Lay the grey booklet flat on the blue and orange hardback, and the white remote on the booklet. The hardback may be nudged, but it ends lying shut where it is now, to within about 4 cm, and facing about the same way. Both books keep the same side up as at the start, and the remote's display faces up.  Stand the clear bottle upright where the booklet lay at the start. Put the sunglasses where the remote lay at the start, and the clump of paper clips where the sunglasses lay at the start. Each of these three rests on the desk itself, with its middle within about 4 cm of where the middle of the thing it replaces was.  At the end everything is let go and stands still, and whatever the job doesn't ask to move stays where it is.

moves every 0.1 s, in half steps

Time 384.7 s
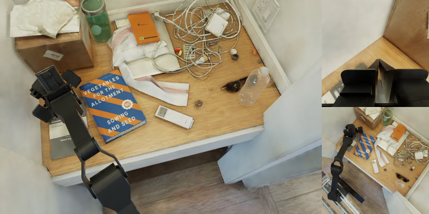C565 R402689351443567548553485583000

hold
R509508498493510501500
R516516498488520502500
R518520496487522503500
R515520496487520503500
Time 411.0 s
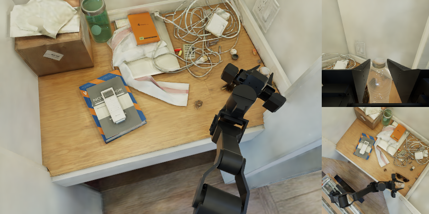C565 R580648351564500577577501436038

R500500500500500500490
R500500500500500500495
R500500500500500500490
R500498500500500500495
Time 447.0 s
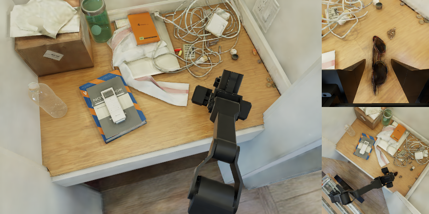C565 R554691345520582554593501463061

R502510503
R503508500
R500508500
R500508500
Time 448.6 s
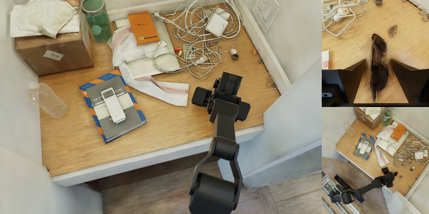C565 R555695346521582554593501463060

R500500500500500500495
R498500501500500500495
R500500500500500500495
R498500501500500500495
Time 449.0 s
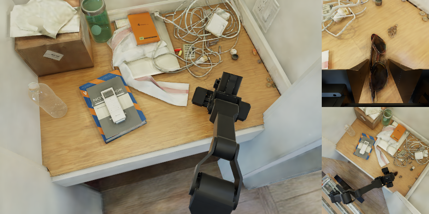C565 R554695346521582554593501463047

R500500500500500500495
R502502499500500500495
R499502498500500500495
R500502500500500500495
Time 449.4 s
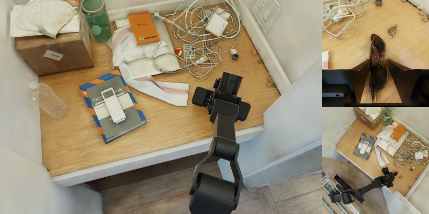C565 R555695346521582554593501463041

R500500500500500500495
R492502481500496500500
R481502464500490500500
R474504452500486500500
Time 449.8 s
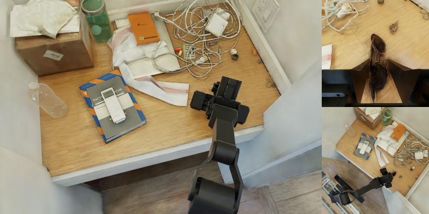C565 R552694342519581555594501467040

R472502448500484500508
R471504444500484500500
R470506442497482500500
R465504446497480500500
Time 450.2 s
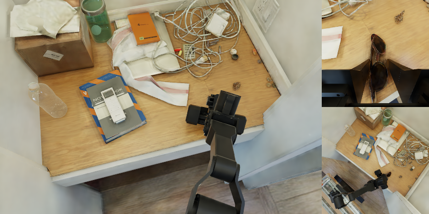C565 R547695331512581557598501478040

R462506449497478500500
R457504452500472500500
R452504456500468500500
R446504464500464500500
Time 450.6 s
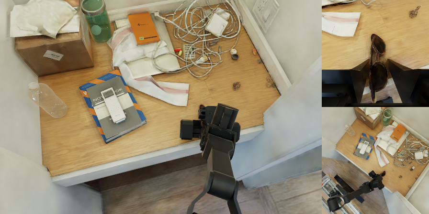C565 R539695322501581558600500498041

R446502471500464500500
R445502480499462498500
R445500485500462500500
R444502491500462500500
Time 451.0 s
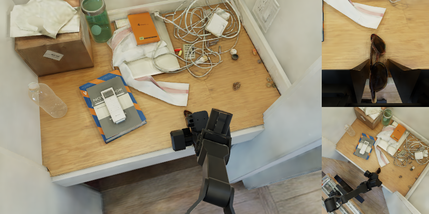C565 R528695318486581556597500523041

R443502496498462501500
R442500508499462498500
R500500500500500500500
R500500500500500500500
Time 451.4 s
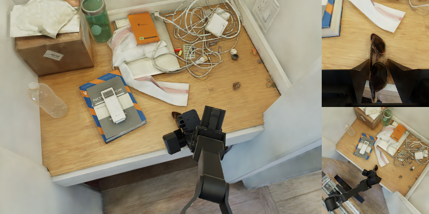C565 R521695318478582553593501537040

R501494502
hold
hold
hold
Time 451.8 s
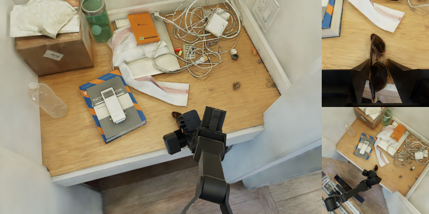C565 R522695318478582553593501538040

hold
R502496499
R500492497
R485492507500492500500
R470494516500482500500
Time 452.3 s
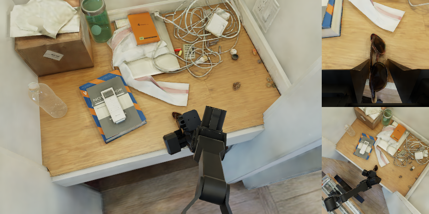C565 R521694318477582552592501539040

R465496523502480499500
R466496525502482499500
R469496525501486502500
R468496528501488502500
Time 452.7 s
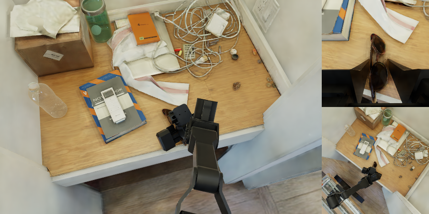C565 R514694322471582549587501549040

R474496528502490499500
R477496529502494499500
R488500517
R493504508
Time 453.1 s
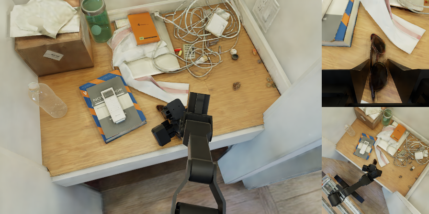C565 R510694326469582548585501553040

R500500503500500500520
R498500501500498500520
R500498503503498500511
R500496503
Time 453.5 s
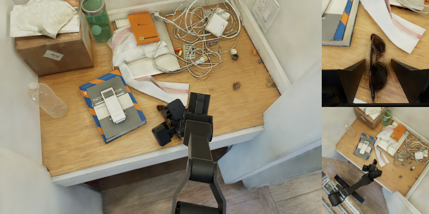C565 R510695326469582548585501553060

hold
hold
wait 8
R502482496
R507462492
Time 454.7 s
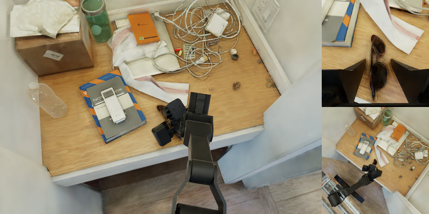C565 R510692326469582548584501553060

R508436478500506500500
R511418468501512502500
R515416448504524502500
R516420434507536502500
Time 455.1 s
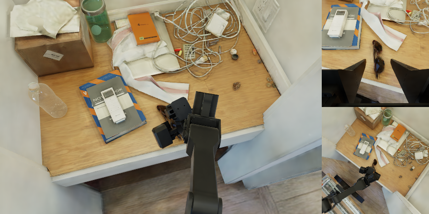C565 R513676318474580554590500544060

R515434429508540504500
R516442434508540504500
R512456447505530503500
R509468460504522502500
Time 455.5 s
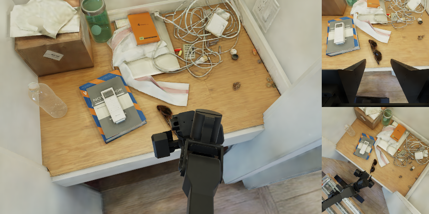C565 R516665308486577562598500521060

R504486479501512502500
R501496494
hold
hold
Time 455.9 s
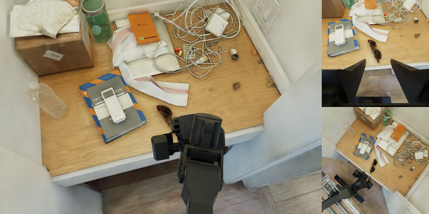C565 R516663305489577563599501517060

hold
hold
hold
hold
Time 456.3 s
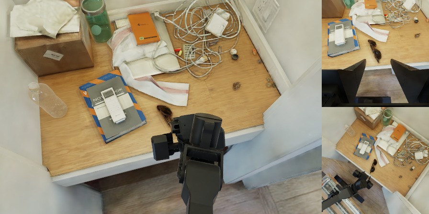C565 R516663305489577563599501517060

hold
hold
hold
hold
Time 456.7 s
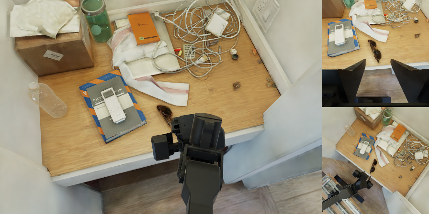C565 R516663305489577563599501517060

hold
hold
hold
hold
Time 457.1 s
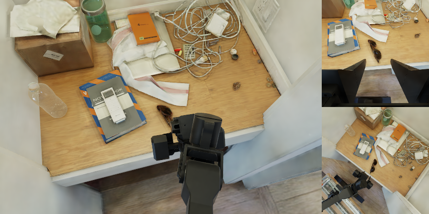C565 R516663305489577563599501517060

done
